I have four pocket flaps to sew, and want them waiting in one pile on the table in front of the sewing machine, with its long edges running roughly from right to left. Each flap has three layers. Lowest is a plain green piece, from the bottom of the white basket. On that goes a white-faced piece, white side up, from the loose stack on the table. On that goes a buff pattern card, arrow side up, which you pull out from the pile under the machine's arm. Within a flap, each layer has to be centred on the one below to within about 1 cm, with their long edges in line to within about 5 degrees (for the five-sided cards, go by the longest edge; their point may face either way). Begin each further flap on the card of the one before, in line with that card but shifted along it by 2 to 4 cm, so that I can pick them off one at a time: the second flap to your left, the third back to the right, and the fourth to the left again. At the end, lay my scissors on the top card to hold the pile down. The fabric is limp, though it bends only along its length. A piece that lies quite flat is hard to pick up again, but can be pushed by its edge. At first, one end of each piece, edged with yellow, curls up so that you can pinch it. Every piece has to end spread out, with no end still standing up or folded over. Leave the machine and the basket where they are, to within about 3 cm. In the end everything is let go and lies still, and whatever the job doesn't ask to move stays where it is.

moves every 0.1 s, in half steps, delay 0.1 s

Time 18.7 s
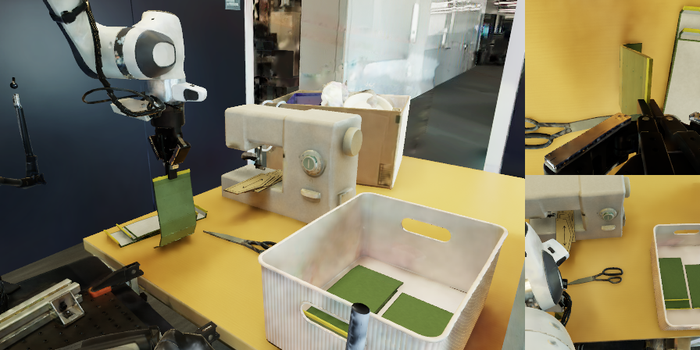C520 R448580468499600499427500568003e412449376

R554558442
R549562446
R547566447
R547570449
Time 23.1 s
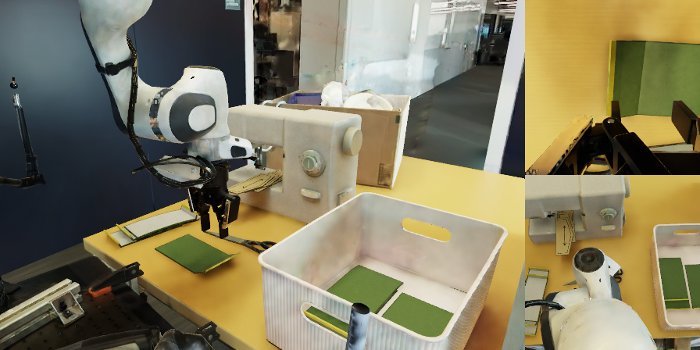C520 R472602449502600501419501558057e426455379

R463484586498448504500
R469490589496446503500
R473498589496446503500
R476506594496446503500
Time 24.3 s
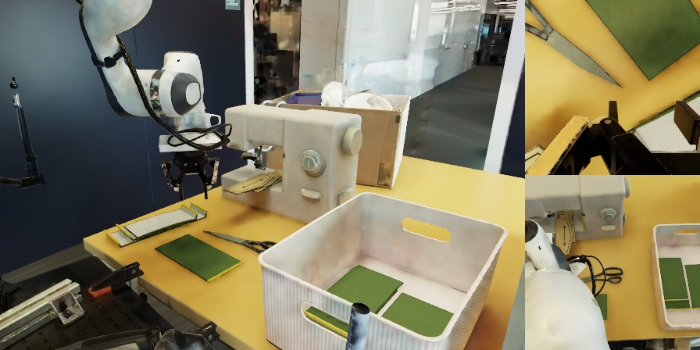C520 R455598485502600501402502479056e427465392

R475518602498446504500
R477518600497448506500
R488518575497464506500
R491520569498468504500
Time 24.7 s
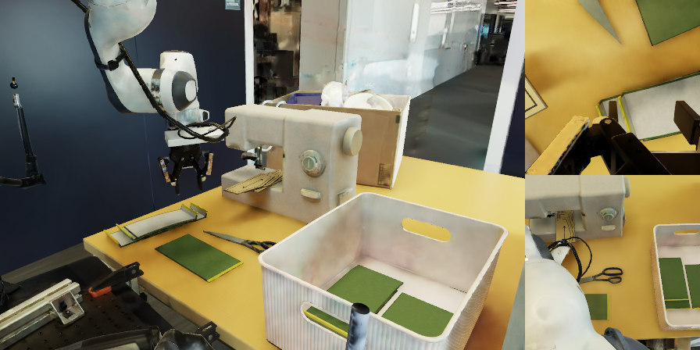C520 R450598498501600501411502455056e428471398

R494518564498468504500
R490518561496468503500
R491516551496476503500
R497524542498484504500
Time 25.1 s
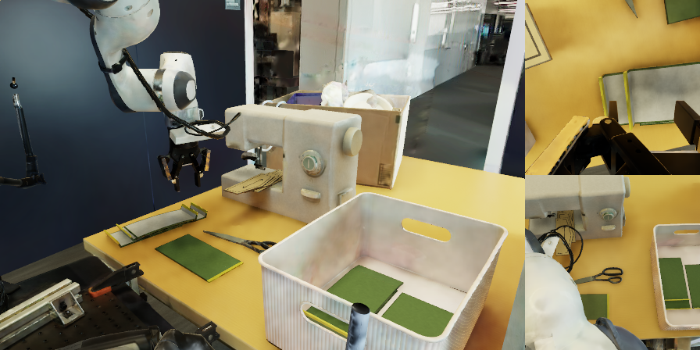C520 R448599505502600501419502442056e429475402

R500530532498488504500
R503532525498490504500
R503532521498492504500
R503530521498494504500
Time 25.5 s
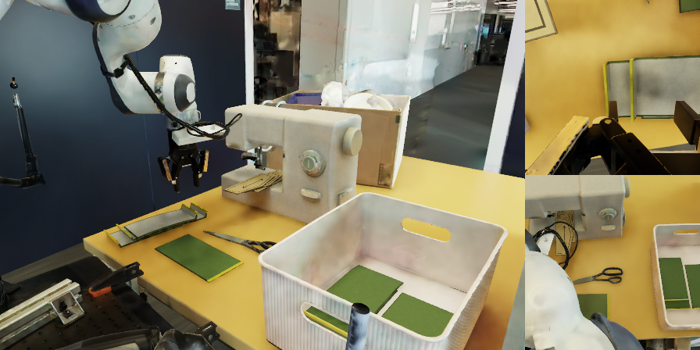C520 R447602508501600501422502437056e429479404

R501528520498494504500
R501528520498494504500
R502524518498496504500
R504520515
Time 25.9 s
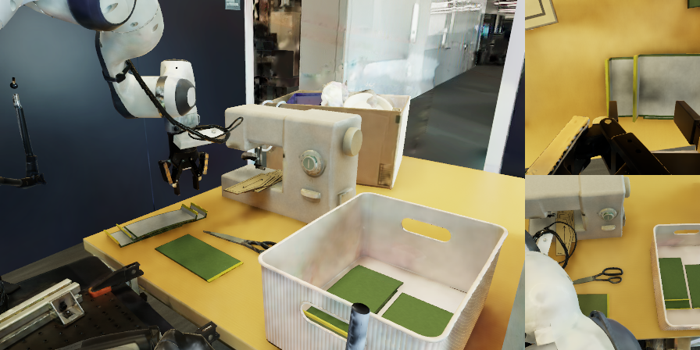C520 R446604509501600501424501435056e429481405

R505516511
R507512509
R507512509
R505510509
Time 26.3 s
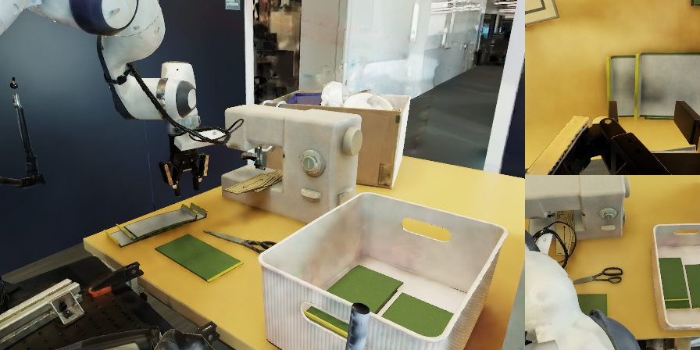C520 R447605510501600500424501435056e430483406

R501508506
R499506504
hold
hold
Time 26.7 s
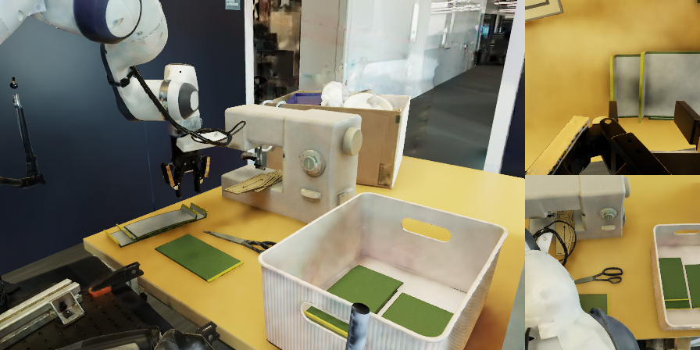C520 R447607511500600500424500435056e430485407

R500496498
R501496496
R501498496
R501498496
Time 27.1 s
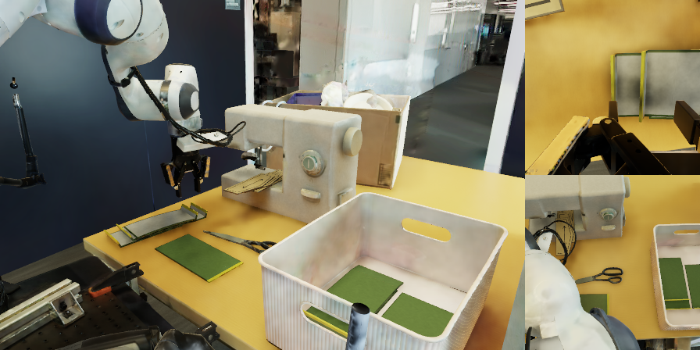C520 R447607511499600500424499435056e430485407

R501498496
R499498496
R499498496
R499498496
R501516490500498498475
R502530486500498498475
R502532488500500500478
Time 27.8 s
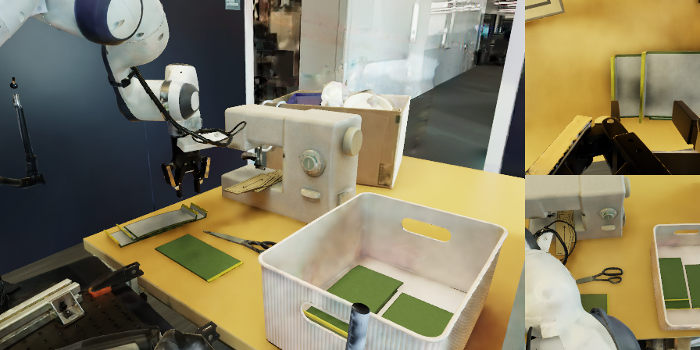C520 R447608510500600499425499434043e431485407

R505538493502500500488
R506538499
R508538501
R506534503
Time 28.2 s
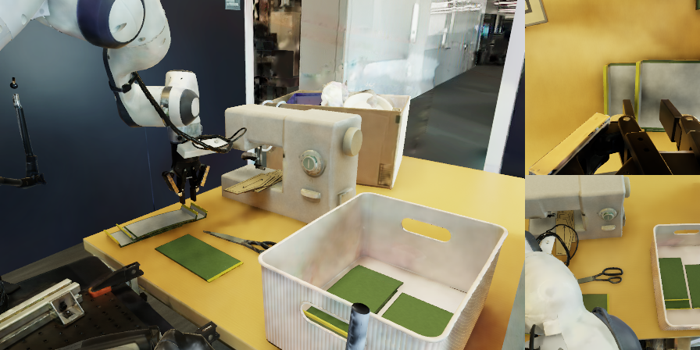C520 R447612508499600498425498434030e431487407

R505532505
R505530507
R505528507
R505528507
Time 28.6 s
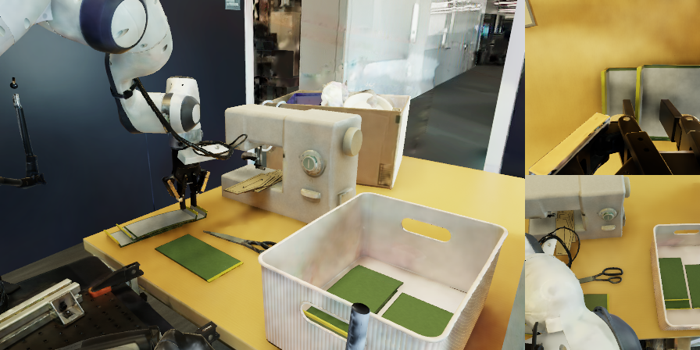C520 R447615507499600498425497434030e432488408

R505524509
R505518509
R505512511
R507510511
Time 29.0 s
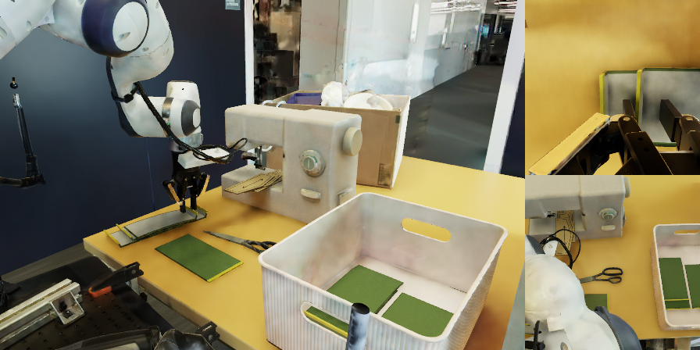C520 R447617507498600498425497434030e432489408

R507508511
R507508511
R505508509
R501508506
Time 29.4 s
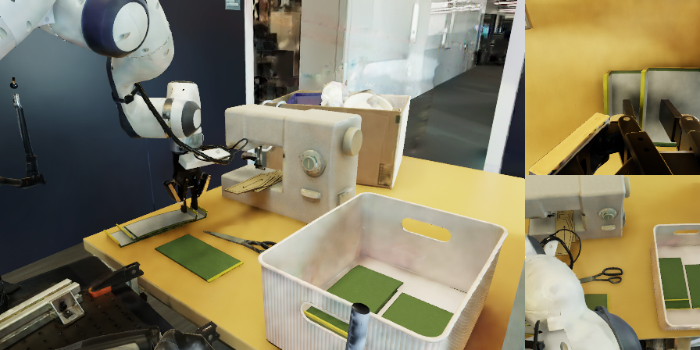C520 R448617508499600499425499434030e432489409

R499504504
hold
hold
hold
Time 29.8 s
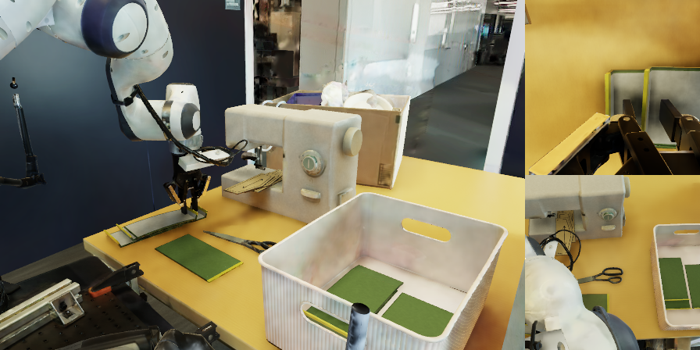C520 R448618508500600500425500434030e432490409

hold
R500498500500502500469
R500498500500502500469
R500500500500502500473
R500500500500502500482
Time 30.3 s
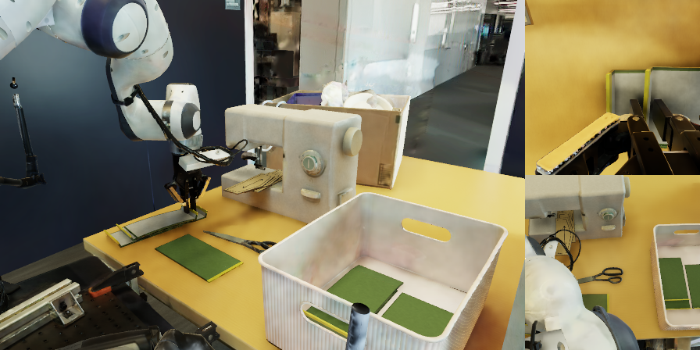C520 R448618508500600500425500434008e432490409

R498500500500502500492
hold
hold
hold
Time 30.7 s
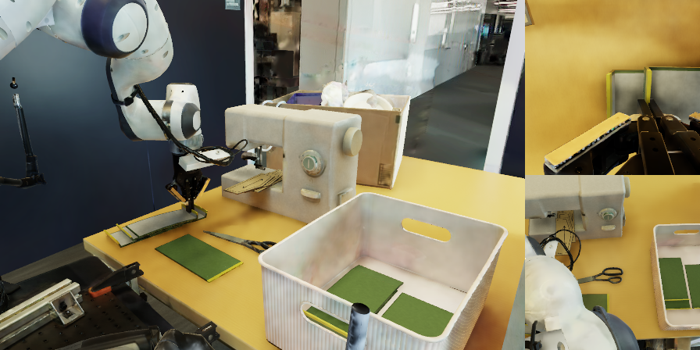C520 R448618508500600500425500434003e432490409

hold
hold
hold
hold
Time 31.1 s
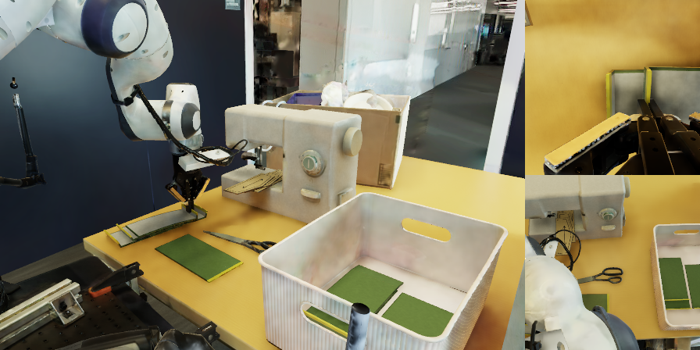C520 R448618509500600500424500434003e432489409

R495478495
R489456491
R480420481
R472388468
R461366455
R457354440
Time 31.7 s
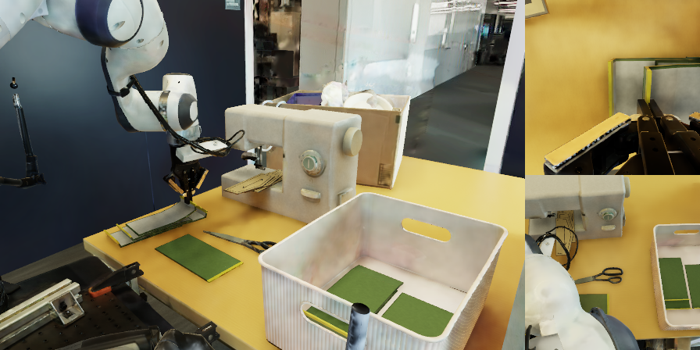C520 R446608510501600502425502434003e429483406

R454348430494500501497
R453346422494500501497
R450346417494500501497
R449346413494500501497
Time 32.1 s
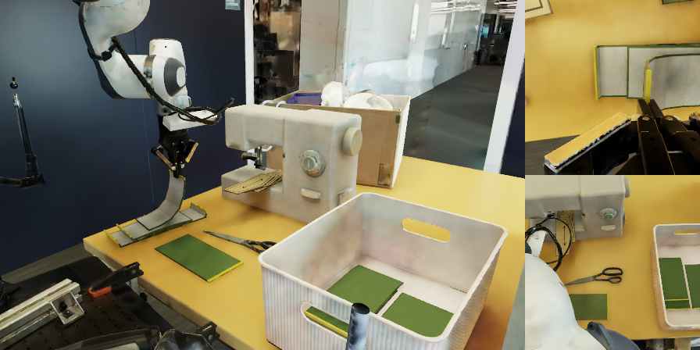C520 R440586506501600503424502435003e424469398

R459366410494512501497
R469388409494524501497
R487428416494538501497
R498460423494546501497
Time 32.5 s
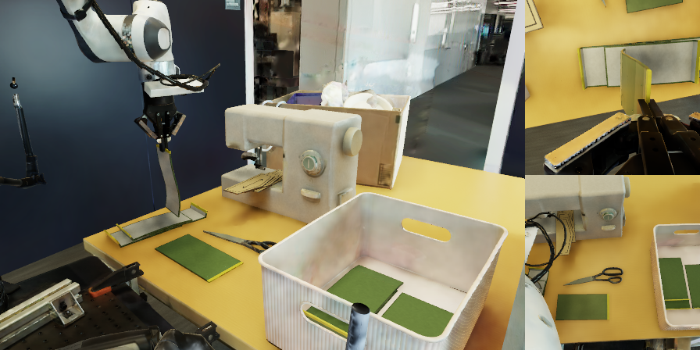C520 R435568498500600502418501443003e418457388

R503484430496550501497
R508494435496552501497
R510496441498554502497
R511492447500554500497
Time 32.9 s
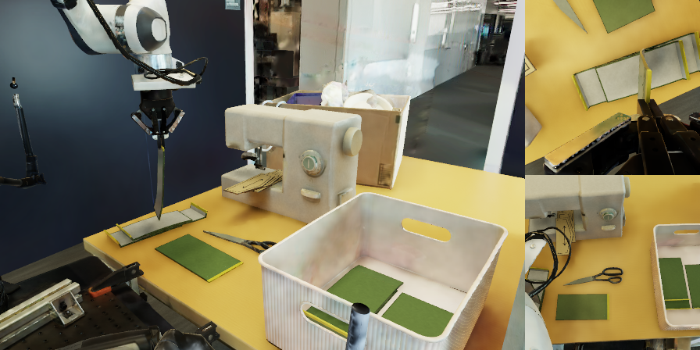C520 R436567491500600500405500468003e415453383

R510490451500554500497
R510490451500554500497
R508490451500554500497
R508490453500556500497
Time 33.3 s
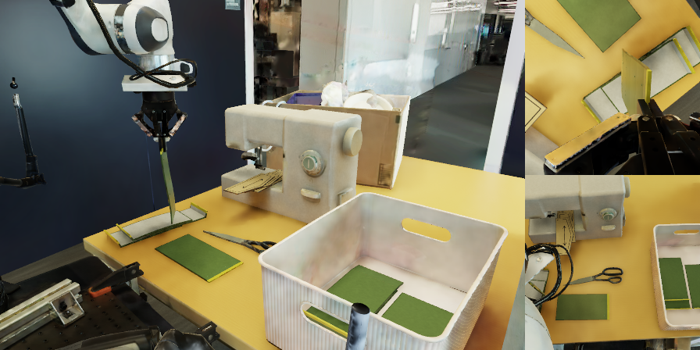C520 R439567486500600499400500496003e413451381

R508490453500554500497
R506490452500554498497
R506490452502554498497
R506490452502554500497
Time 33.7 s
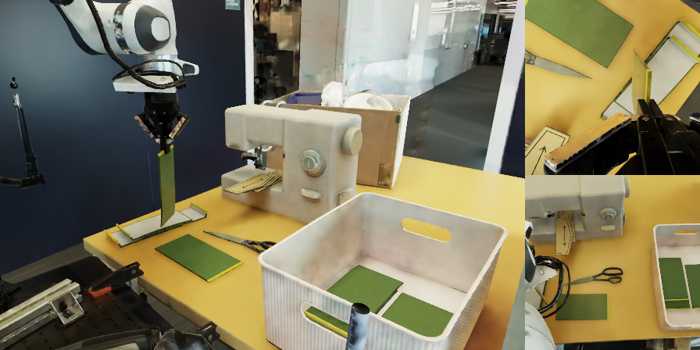C520 R441567481500600499403500525003e411449378

R504490452500554500497
R504490452500554500497
R504498454500554500497
R504506456500554500497
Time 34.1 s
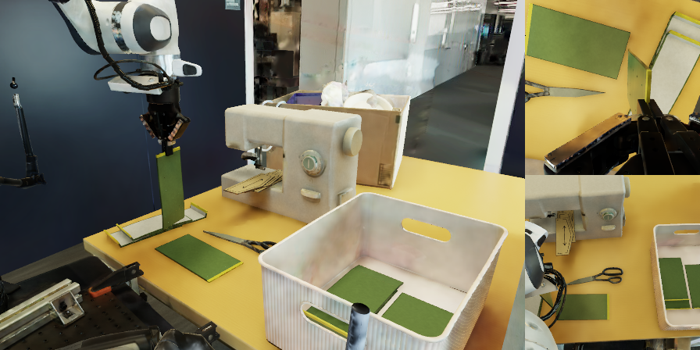C520 R444567476500600500414500552003e410448375

R499516464500540500497
R494520471500524500497
R490520481500512500497
R490518485500506500497
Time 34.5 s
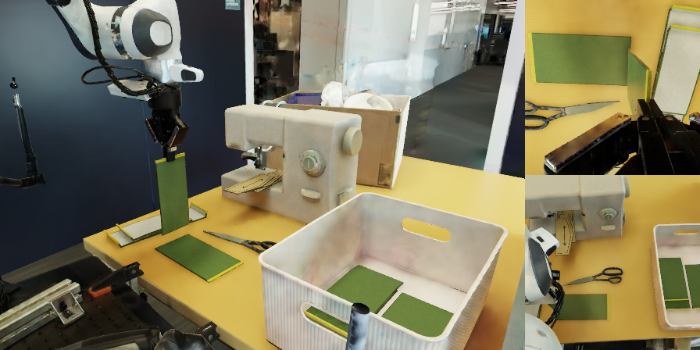C520 R445570473500600499425500566003e409447374

R491516489
R493518489500502500497
R493520491
R495518491500502500497
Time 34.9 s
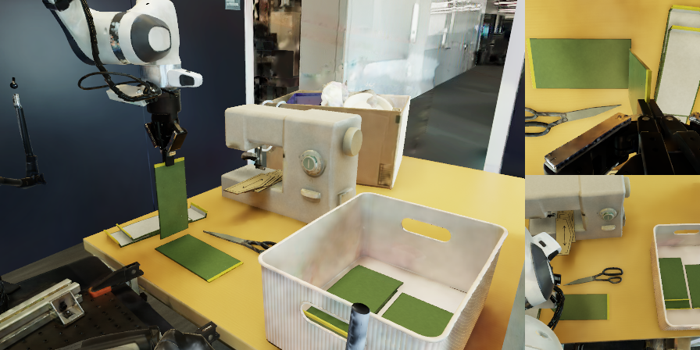C520 R445572472500600500426500567003e409447374

R495514493
R495510495
R494506497
R494506497
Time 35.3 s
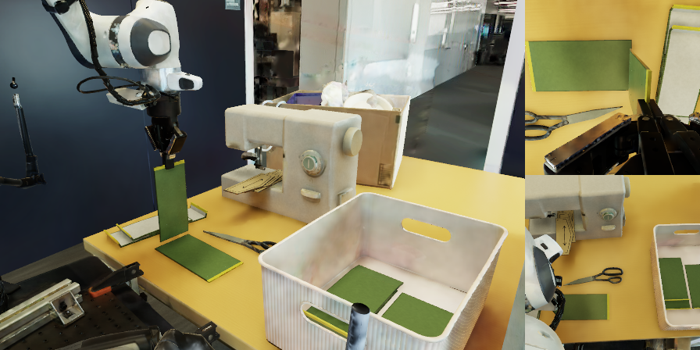C520 R444573472500600500427500568003e409448374

R496504498
R498504498
hold
hold
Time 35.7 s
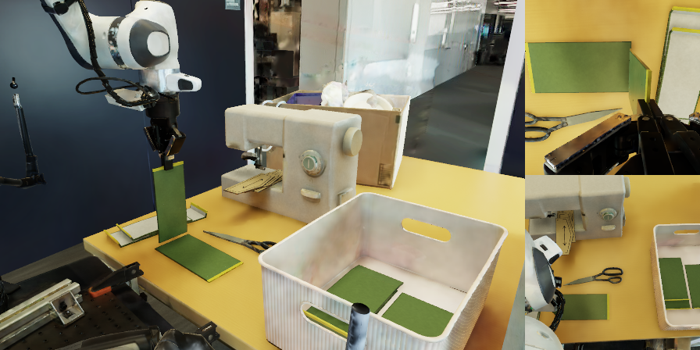C520 R444574471500600500427500568003e410448375

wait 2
R502508500
R504518499
R504522497
R507524495
R513522490
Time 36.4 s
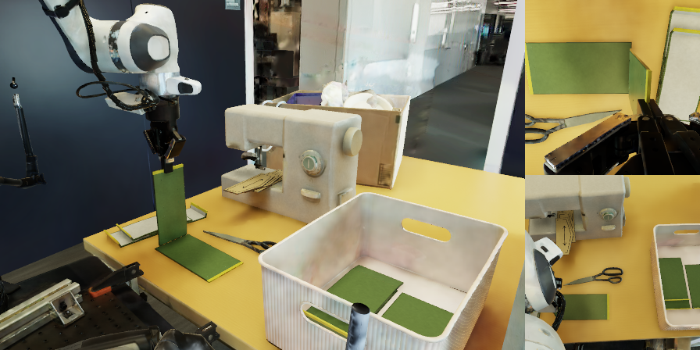C520 R444576471500600500426500568003e410448375

R520520484
R529520477
R536518470
R545524461
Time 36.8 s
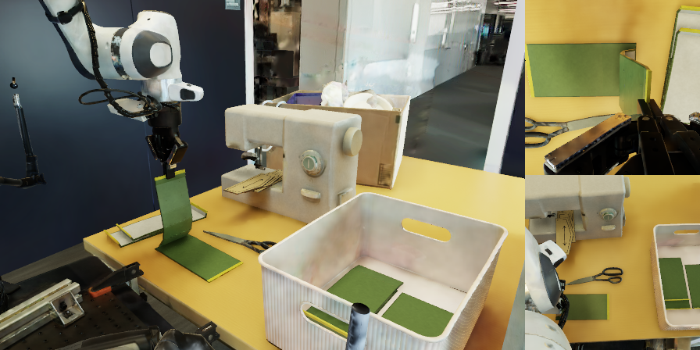C520 R446579469500600500427500569003e412449376

R554530452
R559544447
R561556445
R557560449
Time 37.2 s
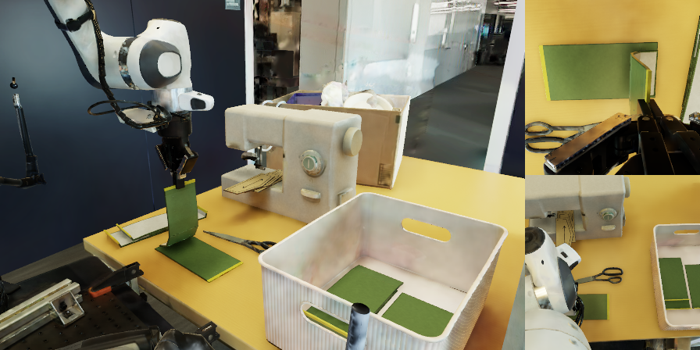C520 R454585462500600500428500569003e414449376

R555564450
R552568454
R550566456
R545564461
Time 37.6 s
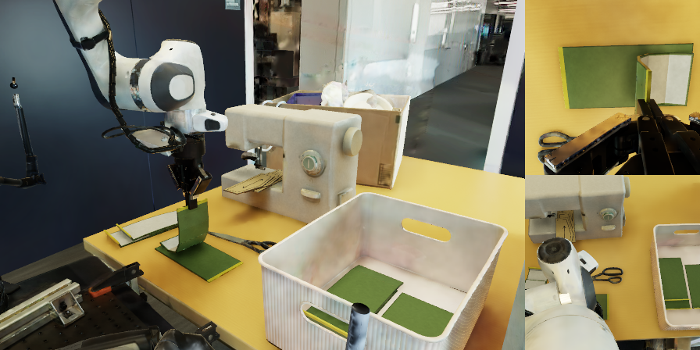C520 R461594455500600500428500569003e419452377

R539556467
R534546474
R525532481
R522526485
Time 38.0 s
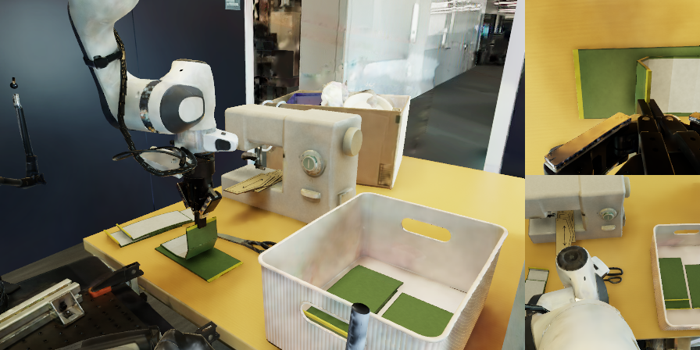C520 R466602451500600500428500569003e424455379

R520520484
R520518486
R520518486
R520518486
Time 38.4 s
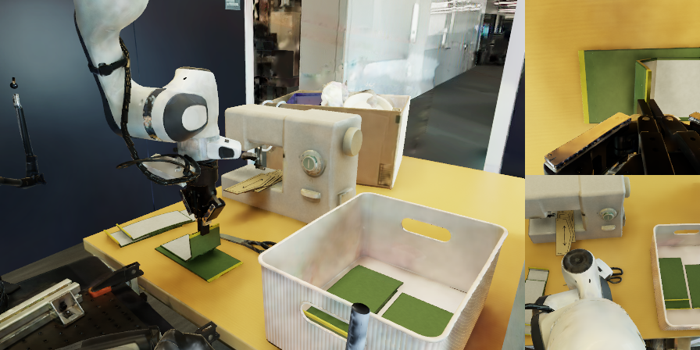C520 R467605450500600500428500569003e426456380

R520518486
R520518486
R518514488
R515508492
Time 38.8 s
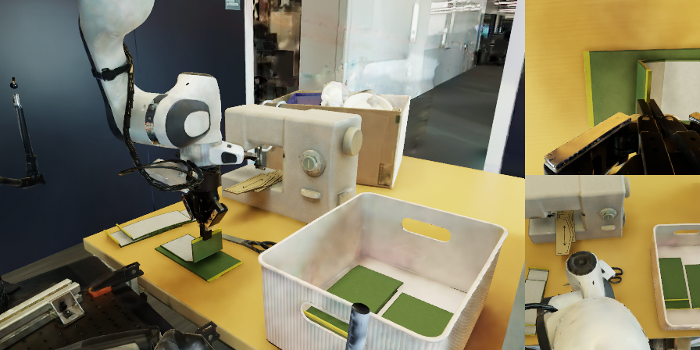C520 R468607448500600500428500569003e427457381

R513504494
R513502496
R511500495
R511500495
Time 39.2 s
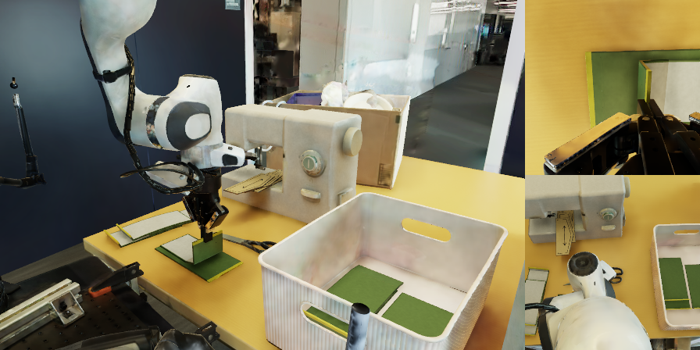C520 R469608448500600500428500569003e428457381

R511500495
R508500497
R506500501
hold
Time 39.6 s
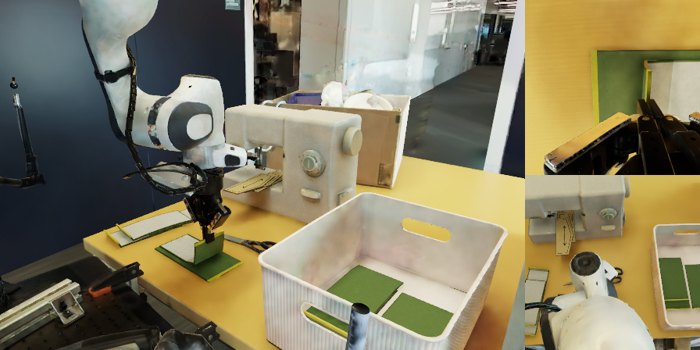C520 R470608447500600500426500568003e428457380

hold
hold
hold
hold
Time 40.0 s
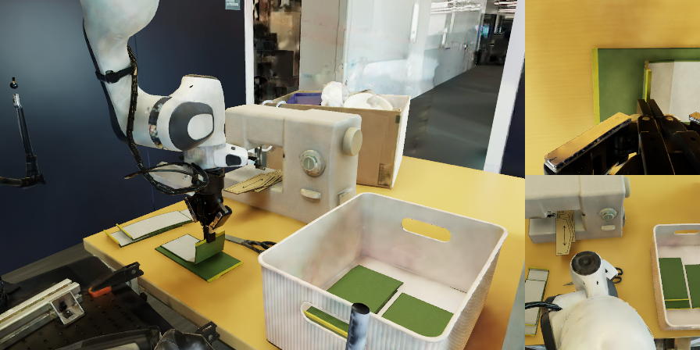C520 R470608448500600500426500568003e428458381

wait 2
R500498498500500500540
R502494496500500500540
R514472484500500500540
R526450471500500500540
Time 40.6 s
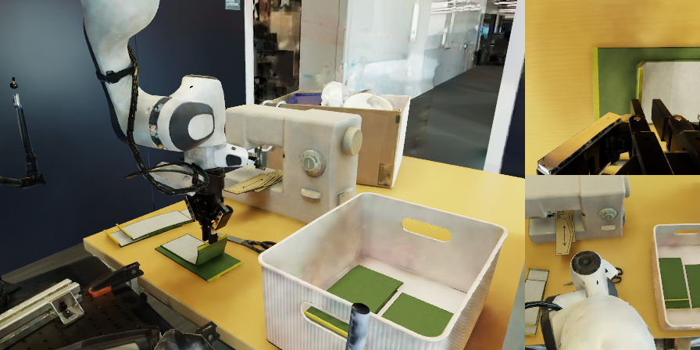C520 R471608448500600500426500568024e428457380

R524436499502498496540
R512428530507498493540
R497430556511496491532
R487438571511496491523
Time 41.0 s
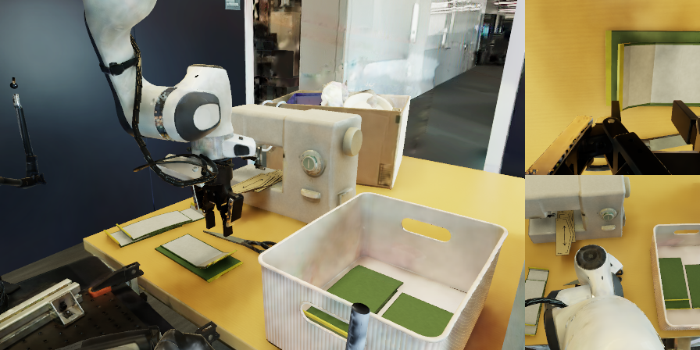C520 R476600451504600504425501566061e427456378

R486444579513498492514
R490450579513500490505
R493458584514500488500
R497464588516500488500
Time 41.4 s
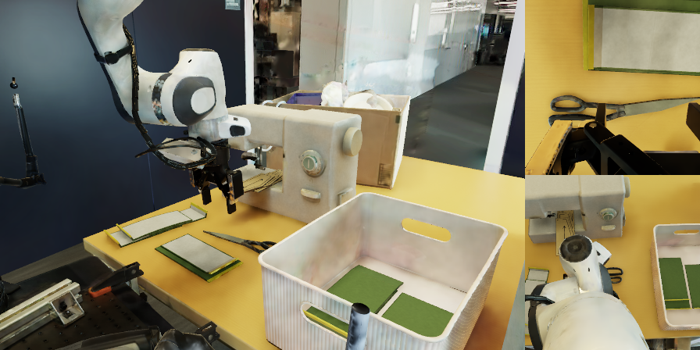C520 R475593463509599510422500563075e424455379

R499470587516502488500
R503482591516502488500
R506494596516502488500
R506502596515502490500
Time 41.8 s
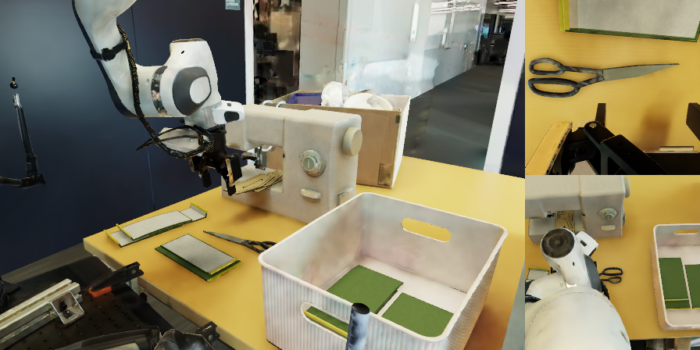C520 R474589476515597518421501561075e423456383

R507506592515502490500
R506506581513502492500
R507506569511502493500
R506504549509504495500
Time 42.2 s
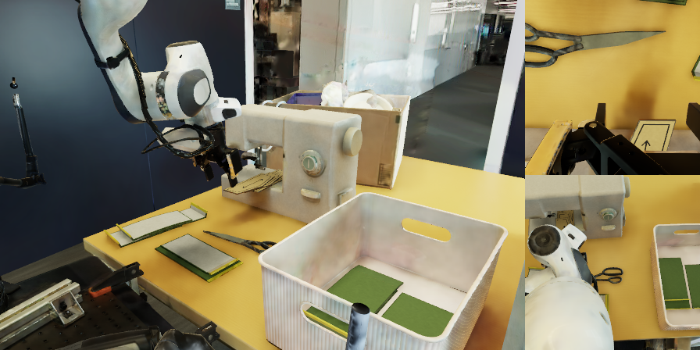C520 R475589488518595524419501559075e424460388

R507502541509504495500
R506502535509504495500
R504502533506504497500
R500502530506504497500
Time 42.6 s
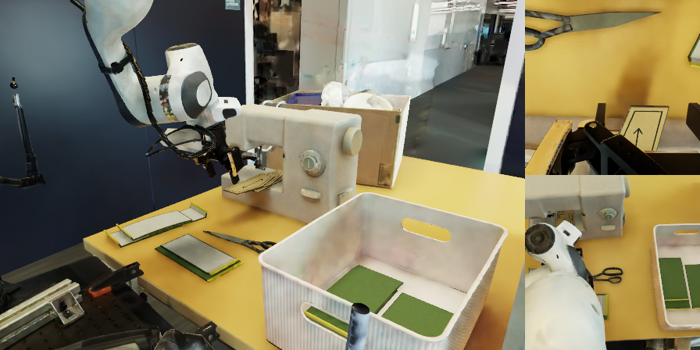C520 R475589493520594527419501559075e424462391

R500500528506504497500
R500500528506504497500
R501500526506504499500
R501502524506506499500
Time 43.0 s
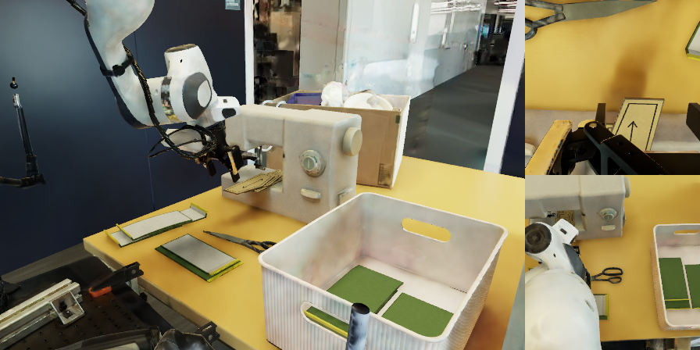C520 R475589496521594528419501558075e424463392

R502502518504506499500
R500502512504506499500
R499500508504504499500
R499500506504504501500
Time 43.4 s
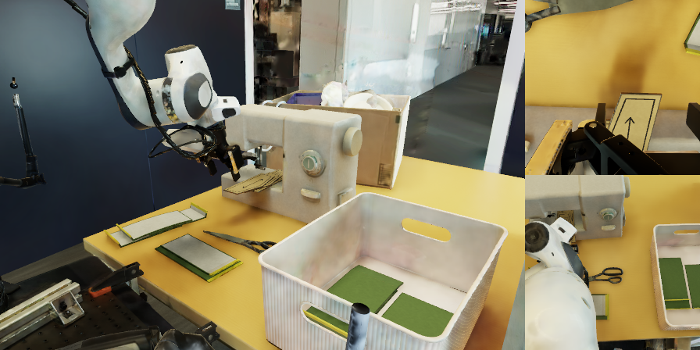C520 R476589498522593529419501558075e424464393

R499500504504506501500
R499500504504506501500
hold
hold
